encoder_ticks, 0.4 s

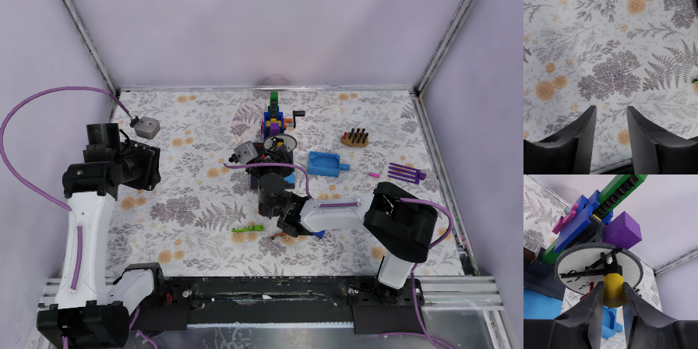R joints 63 100 51 50 63 -47, 326 -27 221, 100 -1 1, -1 -70 72, 18. L joints 5 58 66 -59 16 18, 240 292 236, 63 -22 -74, -33 -94 0, 30. Camera -192 20 958, 51 0 -86, -1 -100 0
2763,3182,2625,2617,2766,1515,18,2101,2704,2797,1377,2236,2253,30

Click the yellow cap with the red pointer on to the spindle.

2762,3182,2626,2617,2764,1515,42,2109,2713,2822,1360,2236,2253,30
